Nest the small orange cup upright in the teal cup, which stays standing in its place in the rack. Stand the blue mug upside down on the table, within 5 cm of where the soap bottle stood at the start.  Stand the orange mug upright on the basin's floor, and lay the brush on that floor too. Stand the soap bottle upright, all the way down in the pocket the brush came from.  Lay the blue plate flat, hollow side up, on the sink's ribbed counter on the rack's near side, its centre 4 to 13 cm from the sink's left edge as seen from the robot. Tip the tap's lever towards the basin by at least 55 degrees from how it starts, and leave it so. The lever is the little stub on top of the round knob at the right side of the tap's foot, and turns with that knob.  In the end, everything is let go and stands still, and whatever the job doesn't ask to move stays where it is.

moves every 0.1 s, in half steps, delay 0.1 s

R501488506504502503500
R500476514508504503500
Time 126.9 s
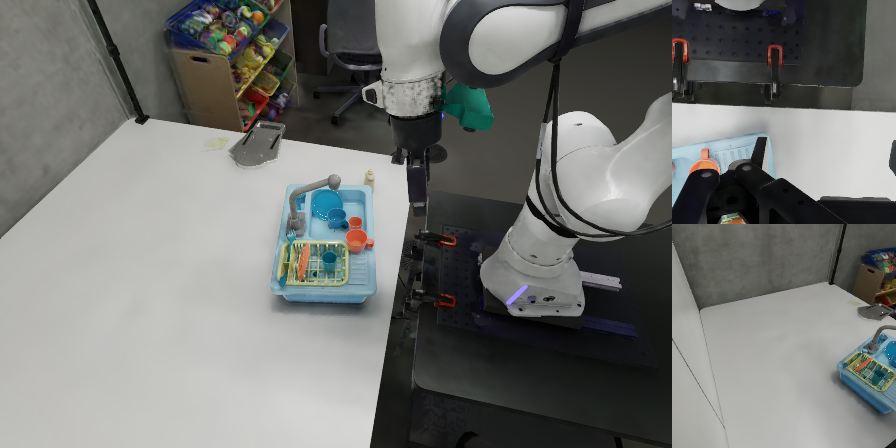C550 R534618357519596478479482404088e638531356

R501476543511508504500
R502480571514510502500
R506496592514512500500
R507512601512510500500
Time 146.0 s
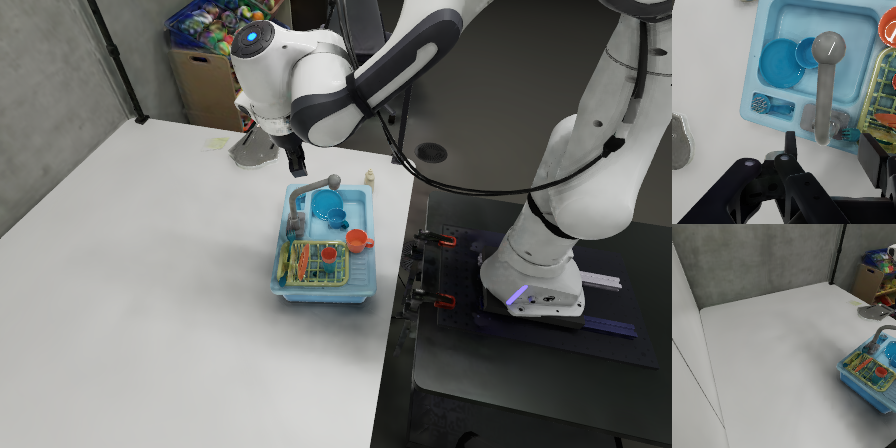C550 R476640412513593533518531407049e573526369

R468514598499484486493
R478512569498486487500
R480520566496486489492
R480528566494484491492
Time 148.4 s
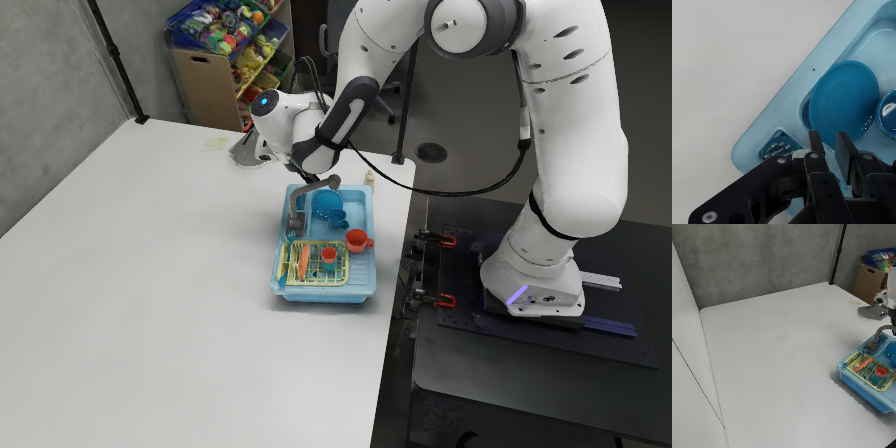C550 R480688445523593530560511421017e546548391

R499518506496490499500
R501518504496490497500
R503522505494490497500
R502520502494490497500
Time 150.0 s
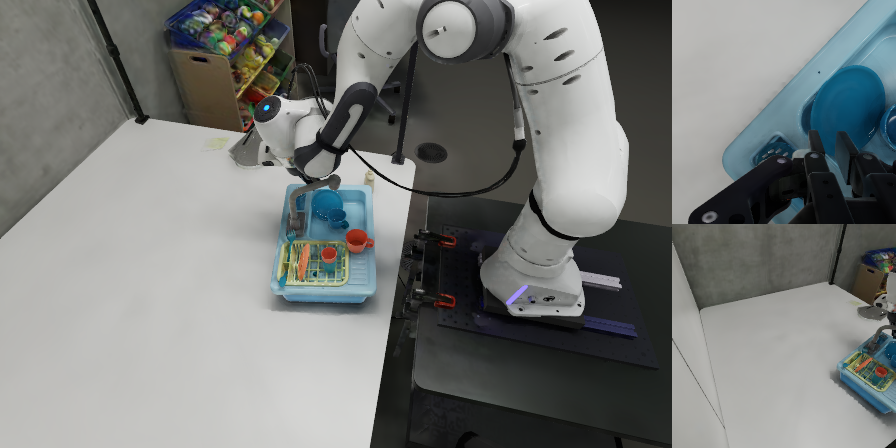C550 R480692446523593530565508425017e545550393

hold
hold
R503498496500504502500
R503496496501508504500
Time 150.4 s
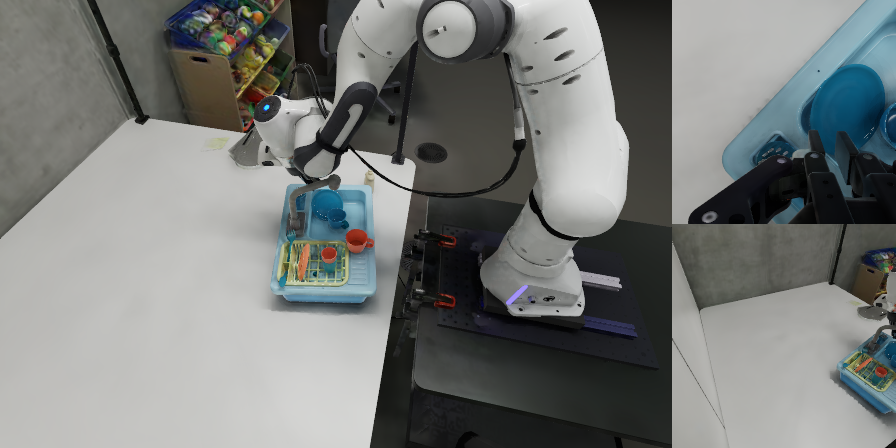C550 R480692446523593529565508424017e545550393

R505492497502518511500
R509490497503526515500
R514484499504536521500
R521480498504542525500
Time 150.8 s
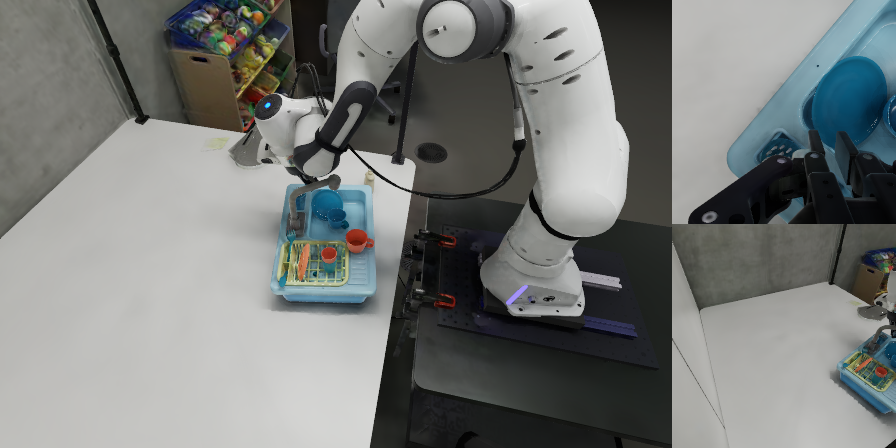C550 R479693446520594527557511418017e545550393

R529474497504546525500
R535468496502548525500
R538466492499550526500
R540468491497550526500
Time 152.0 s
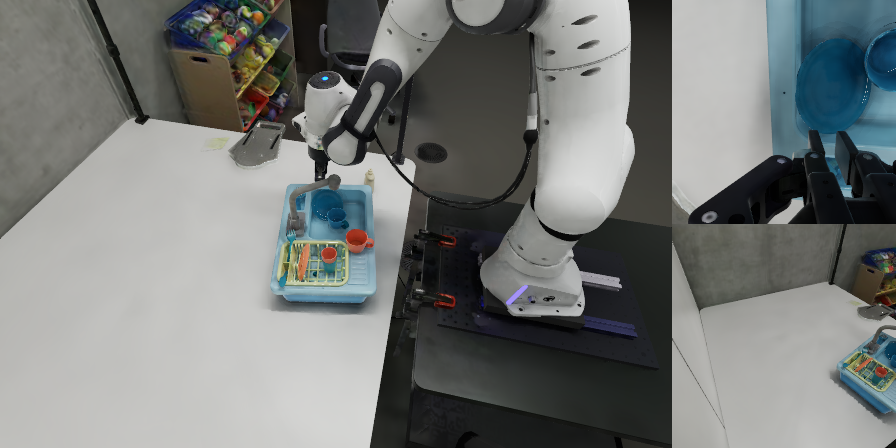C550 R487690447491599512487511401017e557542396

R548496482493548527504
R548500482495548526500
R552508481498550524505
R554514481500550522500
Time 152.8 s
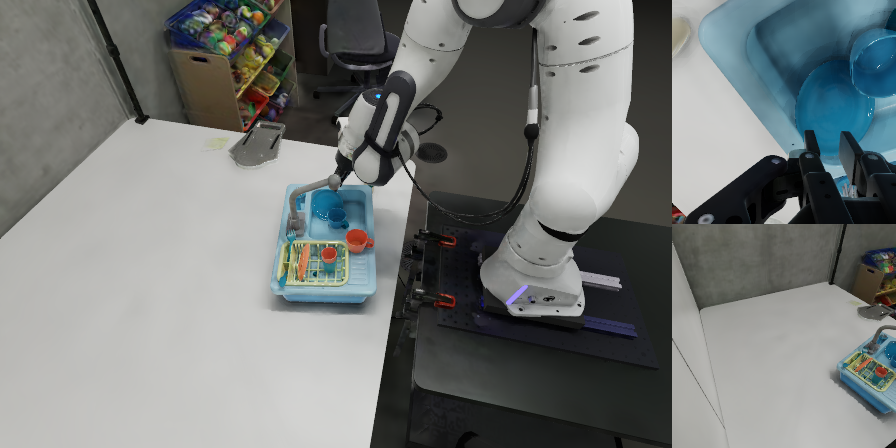C550 R498695446474595519443501418023e558543399

R530516491500534512500
R528514493498532512500
R526514490496534513500
R522514488493534517500
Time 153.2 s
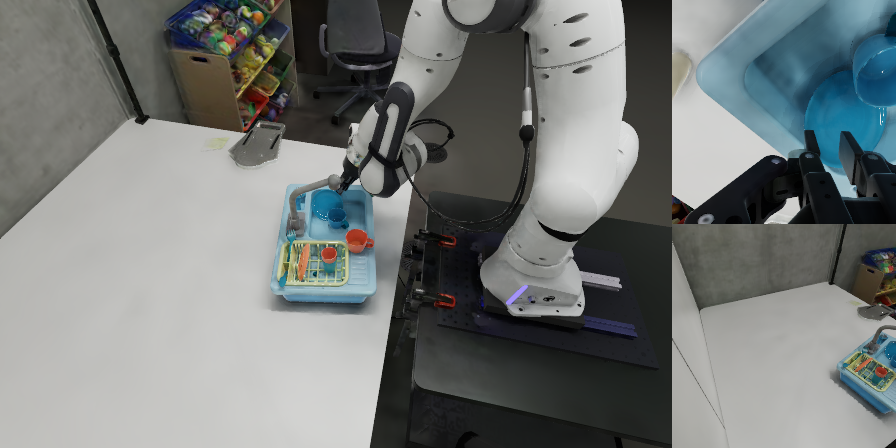C550 R501698446471593523431497427023e557545401

R520512489493532517500
R518510489491532517500
R516510489489532518500
R510506488489530516500
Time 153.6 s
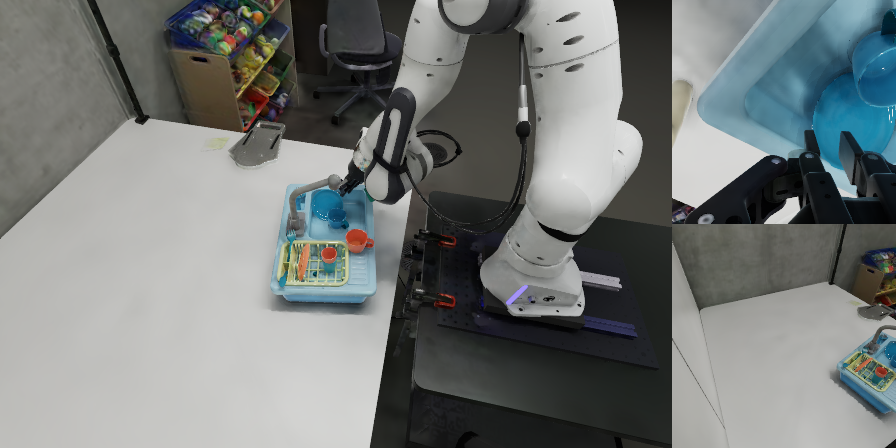C550 R503699446467591525421488439023e557548405

R508504487487526516500
R506504487490522512500
R504502487490518512500
R505500485492510509500
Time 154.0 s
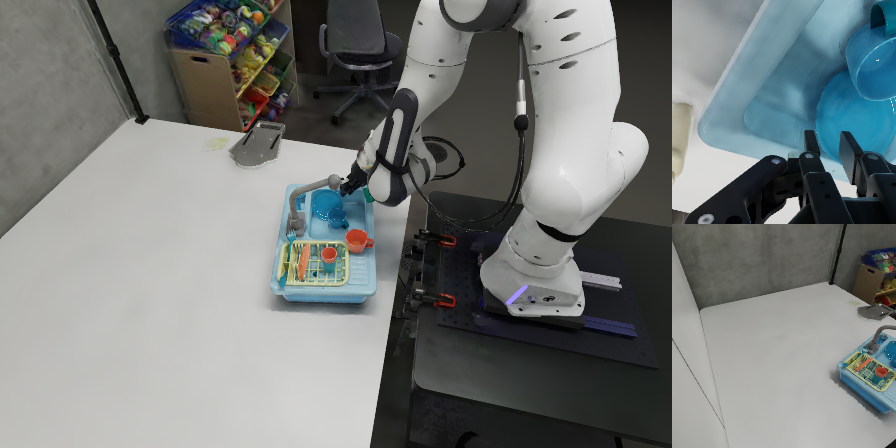C550 R503700446464590525416480450023e559549409

R505500485495506505500
R505498485
R503498482
R503498482
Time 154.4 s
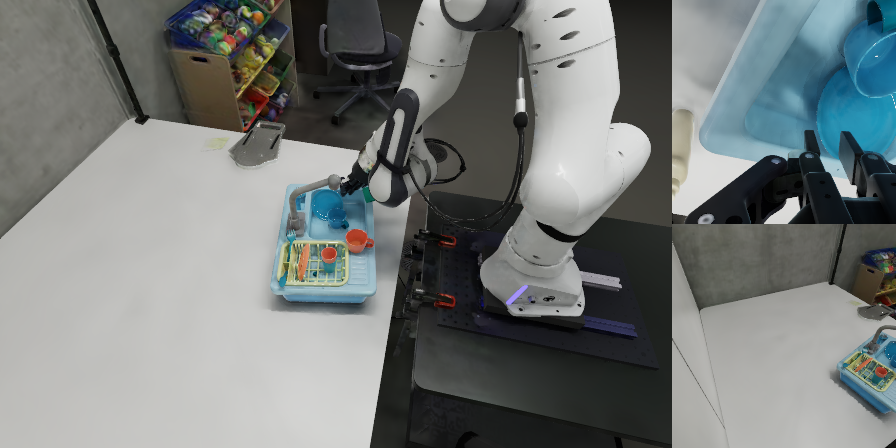C550 R503700446463589525415478452023e560550411

R503498484
R504498491
R503496496
R502496500
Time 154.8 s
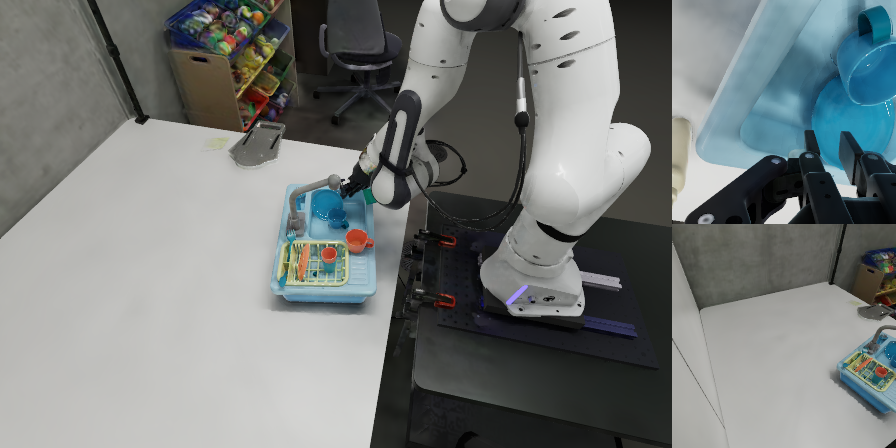C550 R503700444462589524415477452023e560550411

R502496502
R502496502
R502496502
R502496502
R502496502
R502496502
hold
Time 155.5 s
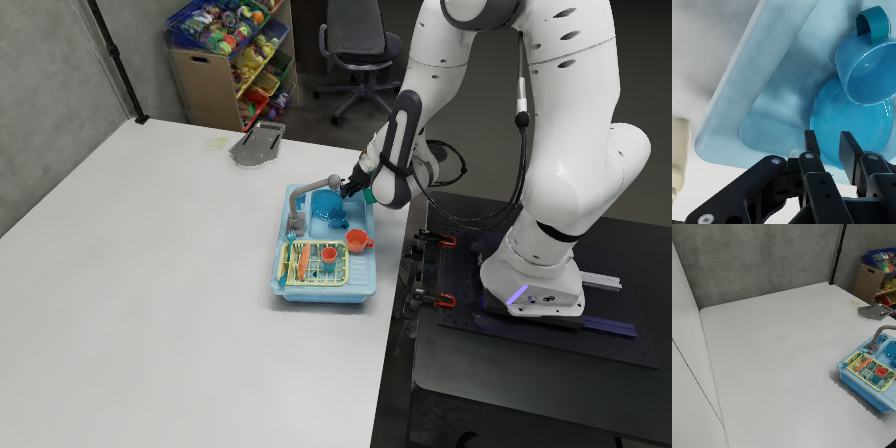C550 R503700444462589524415477452023e560550410

hold
hold
hold
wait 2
R488514508498498502500
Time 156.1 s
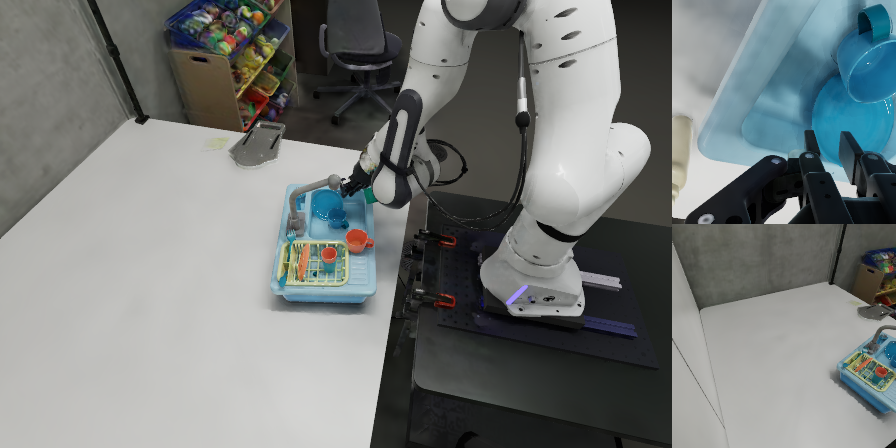C550 R504700444462589525415477452023e560550410

R477524516497498504500
R478526519497498506500
R478540520493500503500
R480550519491500503500
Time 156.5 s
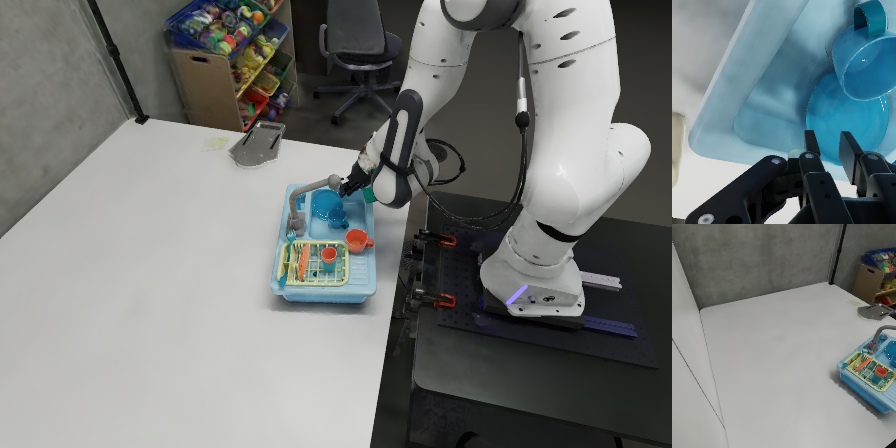C550 R502700445460589524416476451023e560551411

R481554515492500501500
R479548513492500501500
R480544509494500501500
R481540507
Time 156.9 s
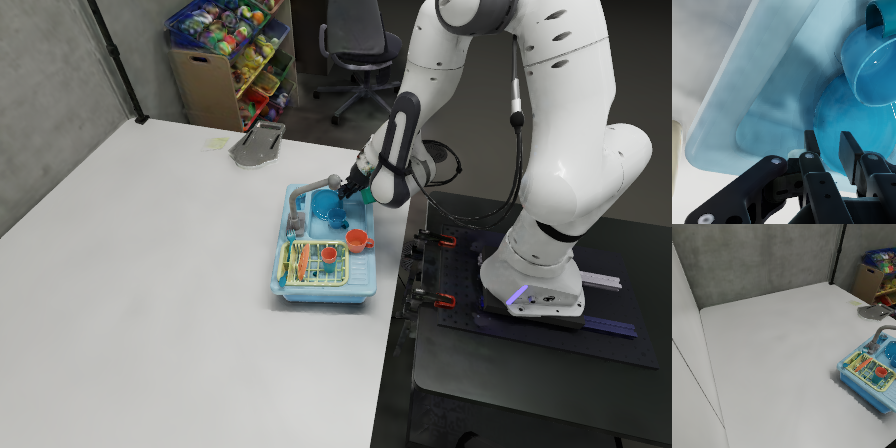C550 R501704446461589522416475451023e560554414

R481540507
R483538505
R483538505496500501500
R485538503
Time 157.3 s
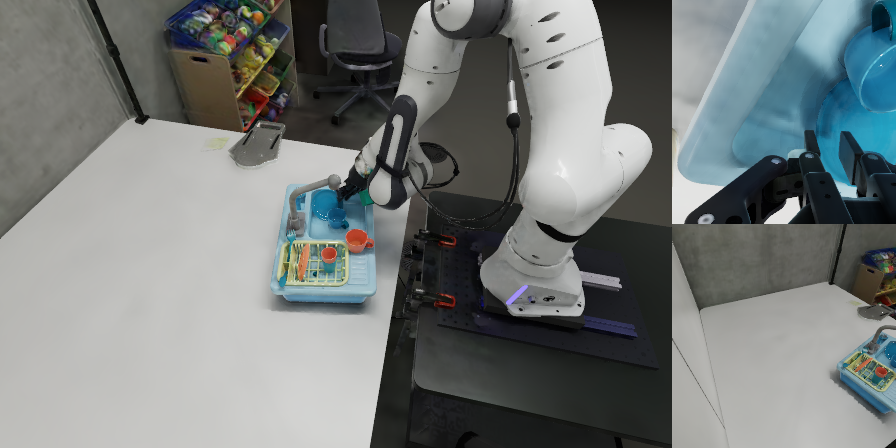C550 R500707447461590521416475452023e559556415

R485534503
R486528501
R487524504
R487520504
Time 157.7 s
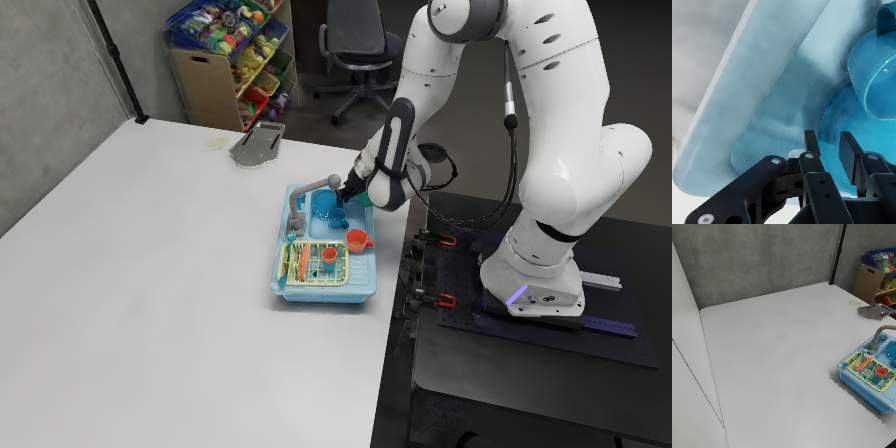C550 R500709447461590521416475452023e558558416

R487520504
R487520502
R489518502
R492514501
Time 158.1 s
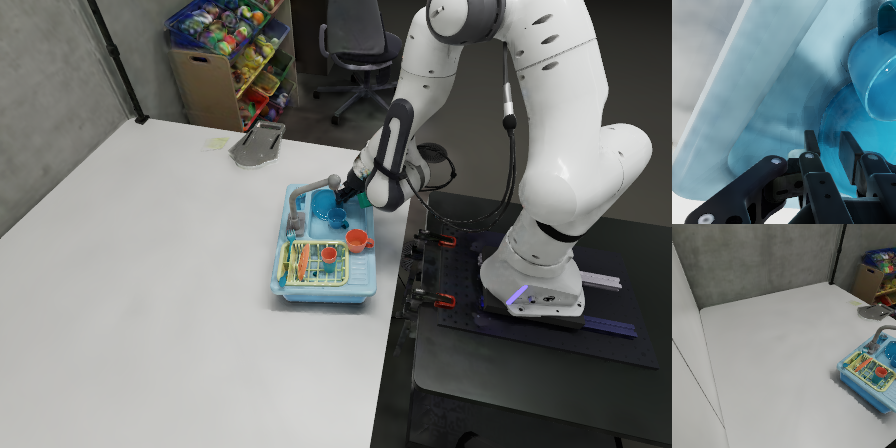C550 R499710447461590520416474452023e558559417

R496508501
hold
hold
R502496500
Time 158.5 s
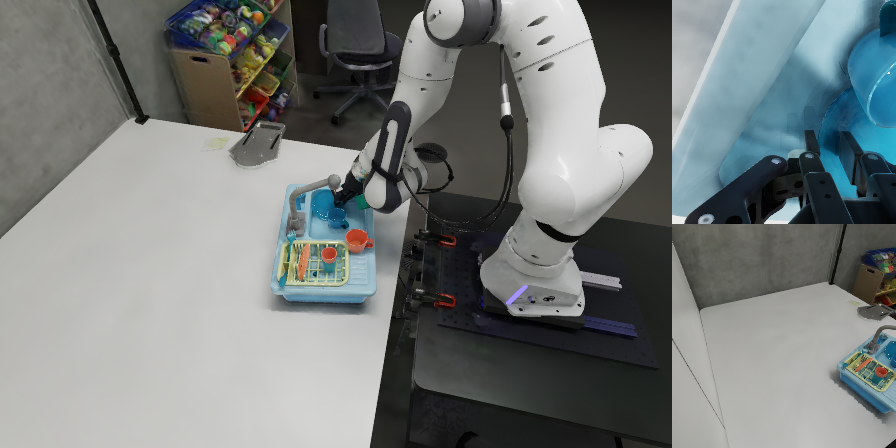C550 R498712447461590520416474452023e558561418

R502496498
R502496498
R502496498
R502496498
R502496498
R502496498
R502496498
R502496498498500498477
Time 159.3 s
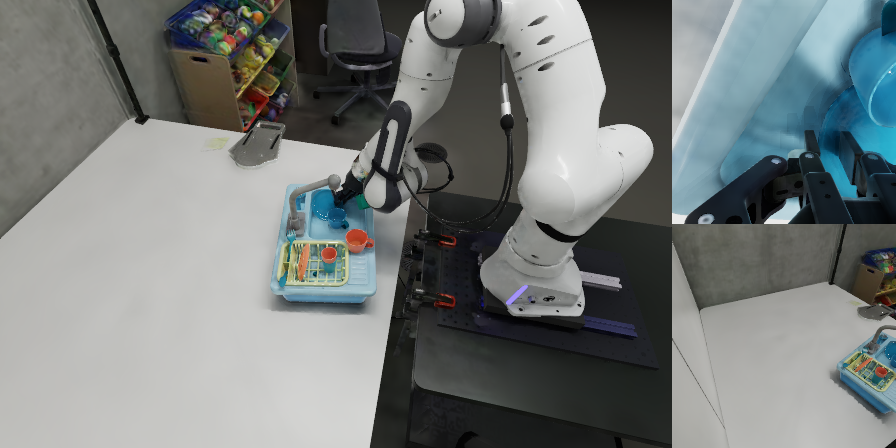C550 R498712447460590520416474452023e558561419

R502496498498500498477
R502496498498500498479
R502498498498500500485
R500500500498500500488
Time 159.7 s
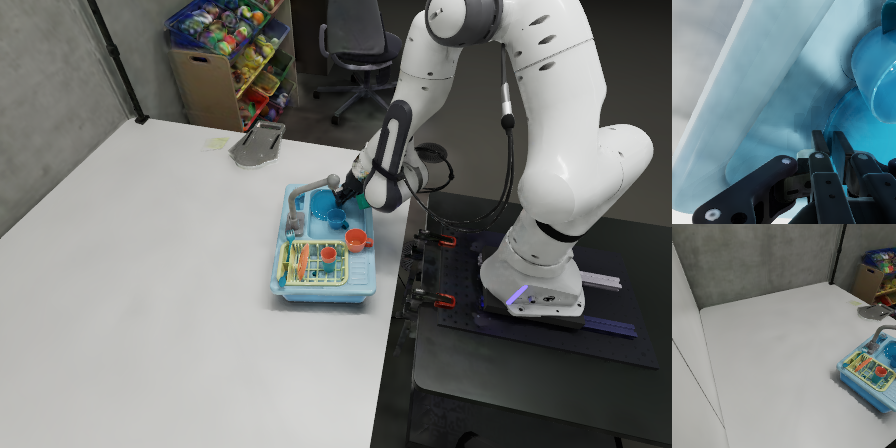C550 R498711447461590519416474452012e558560418

R500502502498502500489
R500502502500502500489
hold
hold
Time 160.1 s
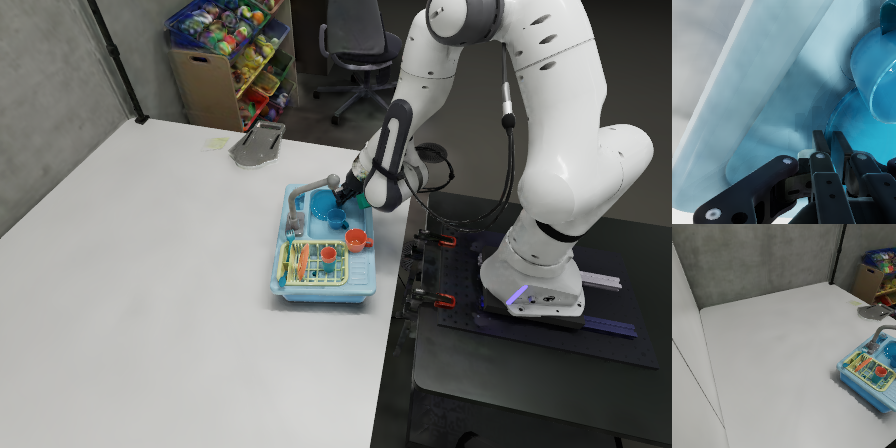C550 R499711447461590519416474452011e559559418

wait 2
R512492490497502495490
R522484480493502493490
R523462476493502493490
R523442474495502493490
R520426477498502498491
R515416482500502498492
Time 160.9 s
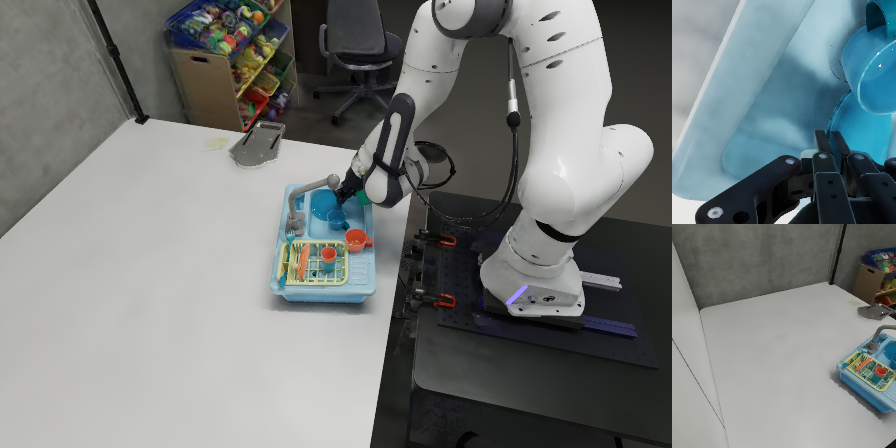C550 R499707445462591517416474452007e560555415

R508420489502502502494
R500426498503502505500
R502444500503502505500
R504464499
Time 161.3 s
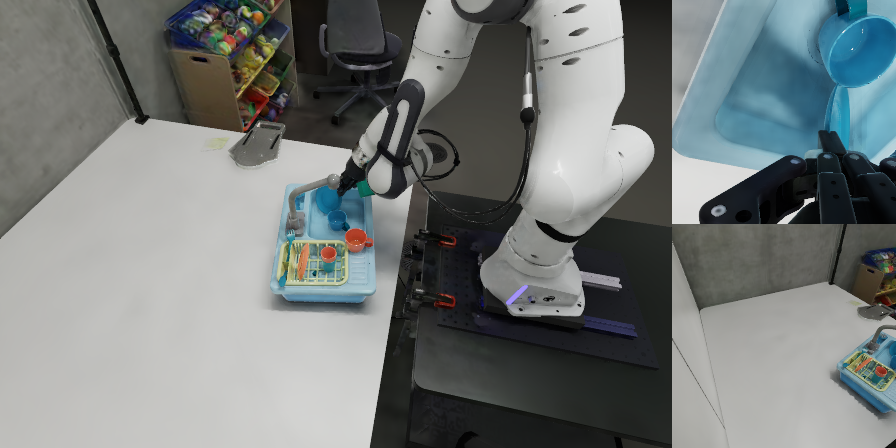C550 R498698444462591518416474452003e564548411

R507480495
R506488491
R504490491
R502490490
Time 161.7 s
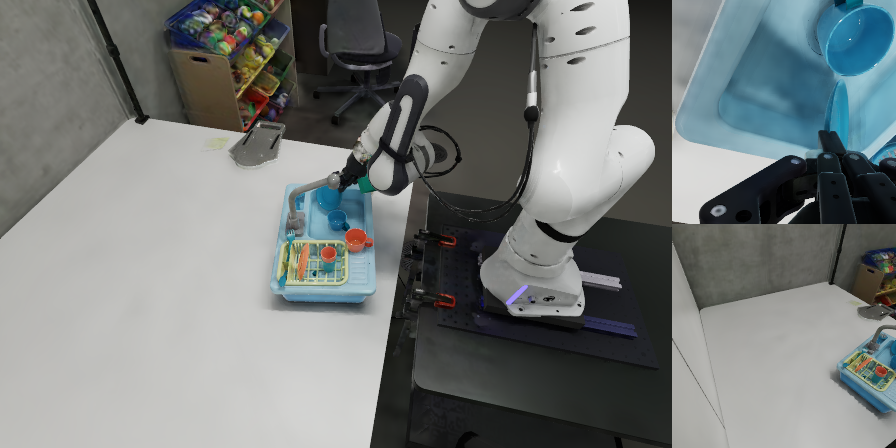C550 R499695445461590519416474452003e565546409

R501490494
R501492496
R500494498
hold
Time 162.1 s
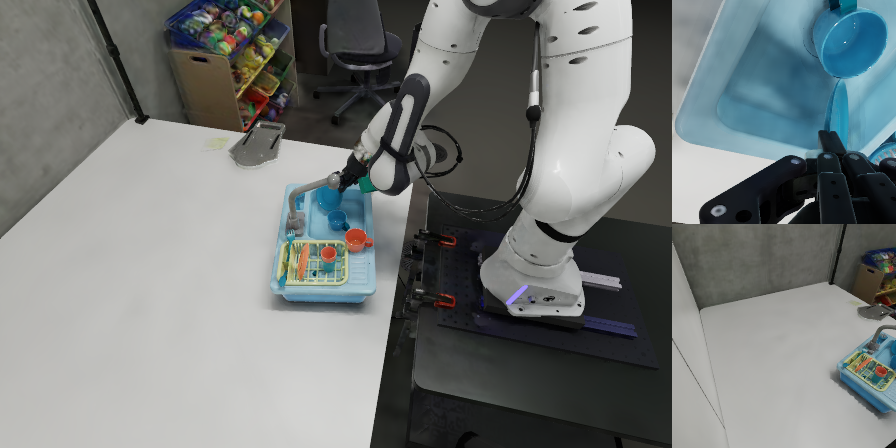C550 R499694444461590519416474452003e566545409

hold
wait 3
R507490495498498498498
R515478486495498495498
R520464481492496497498
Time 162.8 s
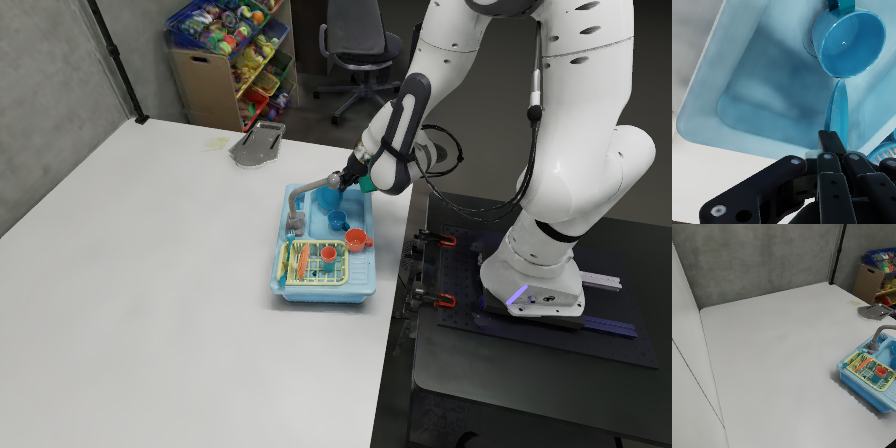C550 R499694443461590518416474452003e568543408

R522450478492494497498
R519432475500488510498
R513418470506484523498
R517426448499480528498
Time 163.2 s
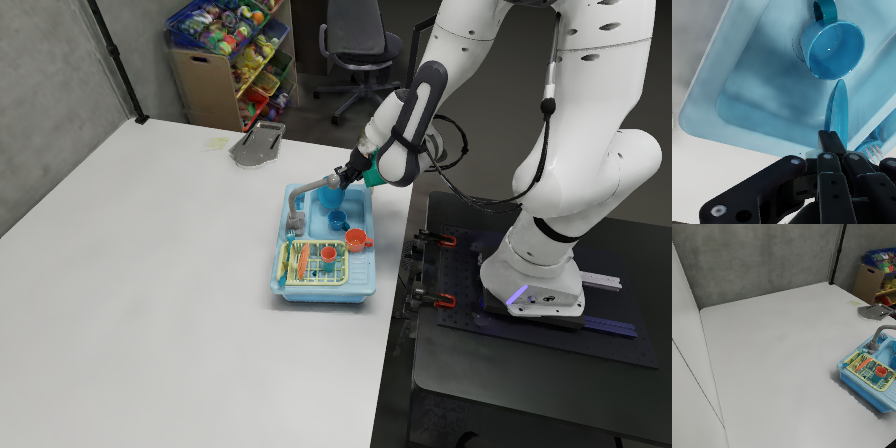C550 R501685440457589514420470448003e577539407

R520436430492478531498
R518452434489480527498
R511460429482482523498
R500466421472482519498
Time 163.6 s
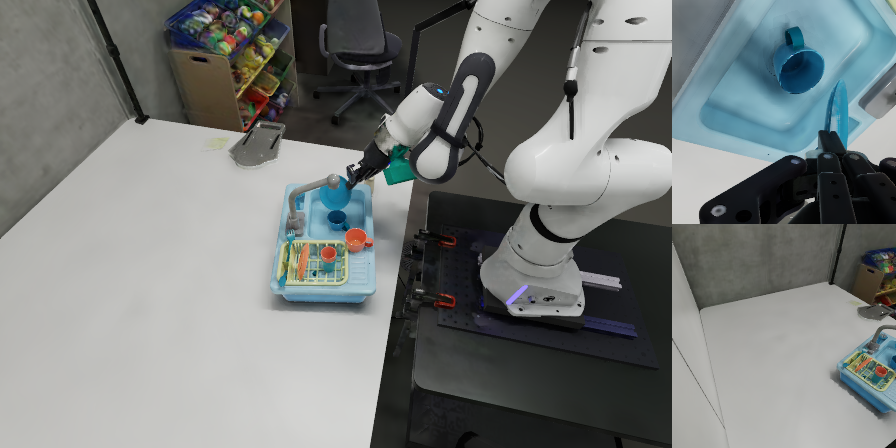C550 R505679430448585505429460441003e590537409

R488476439475486516498
R486480441469486515498
R481480434463482514498
R473478448469486515498
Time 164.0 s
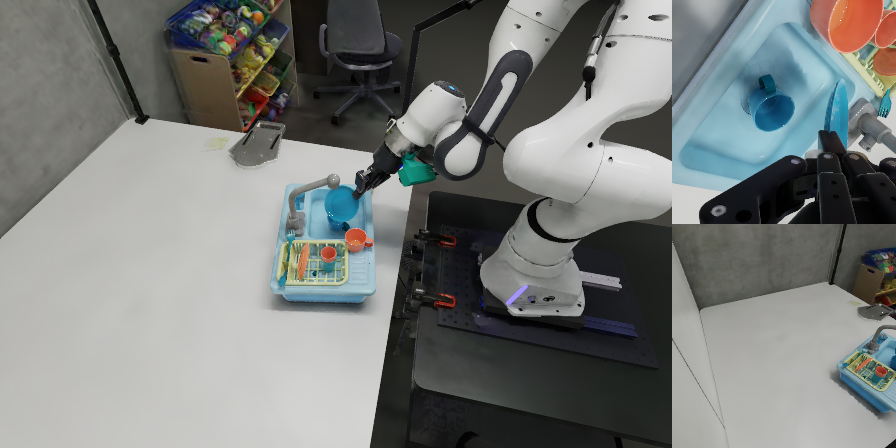C550 R510678416449585487435452440003e611543415

R471470448468486519498
R474470441468482519498
R476474441471482515498
R485474434471480513498
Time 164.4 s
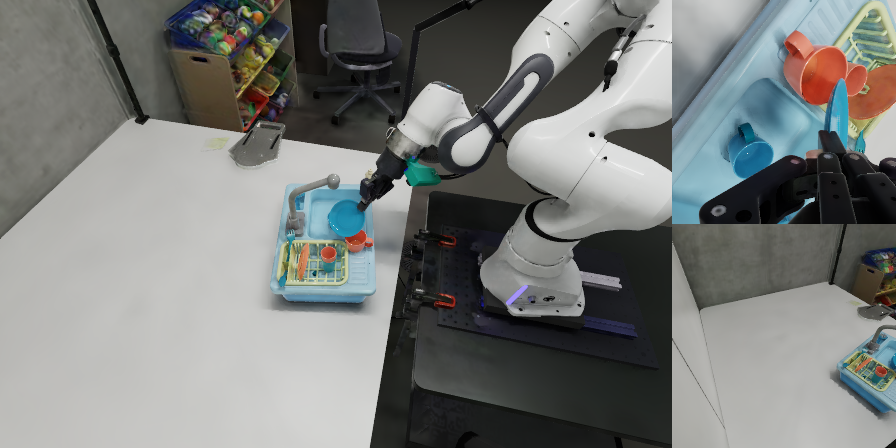C550 R512678408450582473439445443003e629554420

R494476430474478510498
R500480431477478506498
R507482428477476504498
R510486433479476502498e537556507
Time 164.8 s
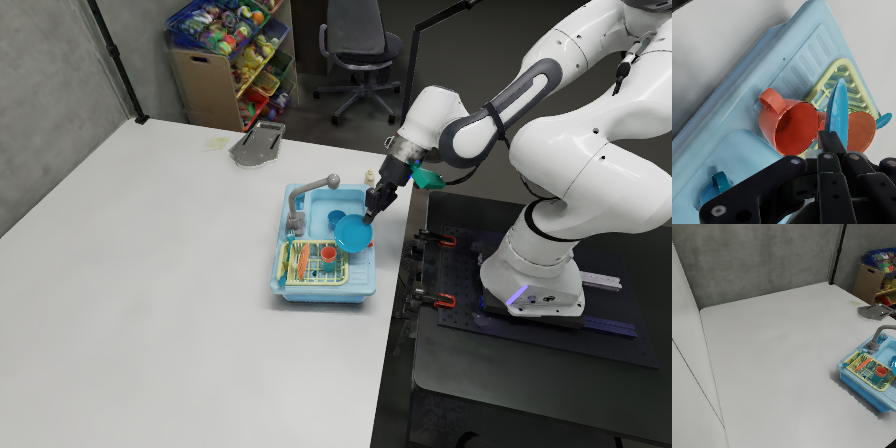C550 R516678394457579456445439443003e641564421

R506486444483480503498
R502486456485484505498
R496486465487486506498
R493488470487488506498
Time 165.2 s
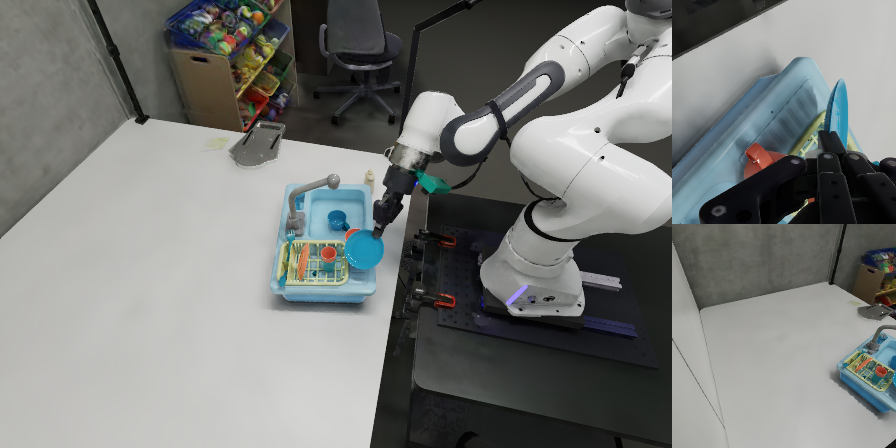C550 R521678386465578447448437442003e643568421

R487486481490492508498
R481492491492496509498
R478498496492498509498
R480502498494498509498e501534516
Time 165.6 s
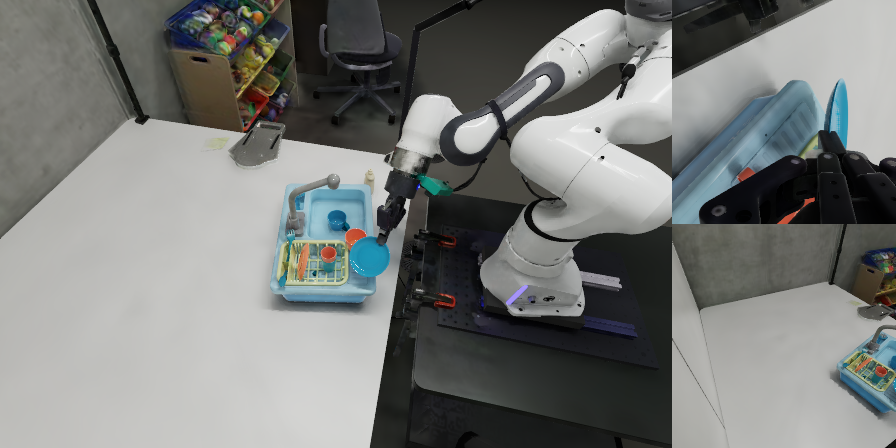C550 R523679382470576443450436441003e644569421

R478506498494498509498e501536518
R475510502494498511498
R473514503494500511498
R470514507496500511498
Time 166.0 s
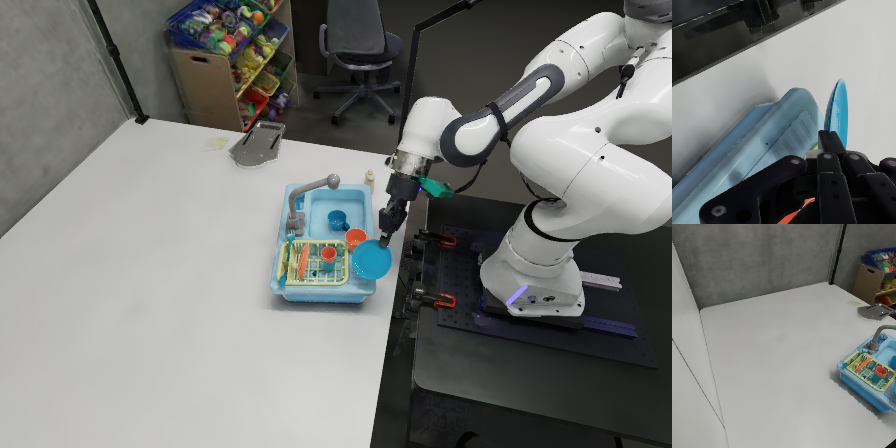C550 R524680381471576442450436442003e644570422

R470510511496500511498
R467504512498500512498
R467502514498500510498
R467500514498502510498
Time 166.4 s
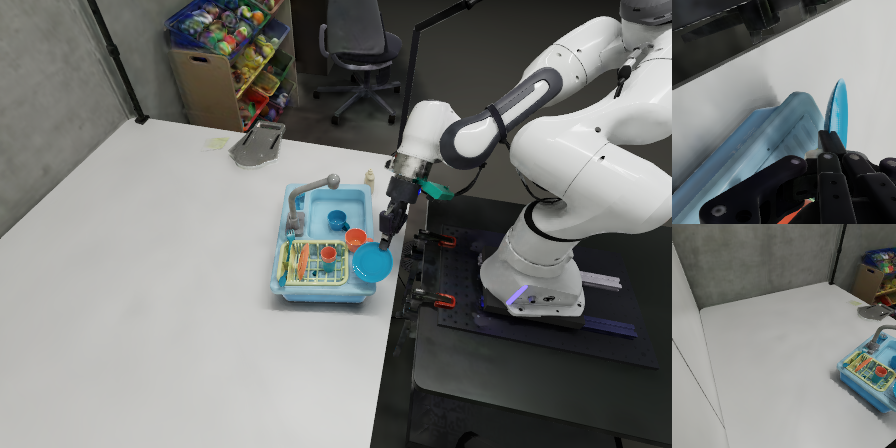C550 R525681380471575441450435442003e644572423

R469500515498502510498
R472500511498502510498
R477498506499502508498
R485498503499502506498
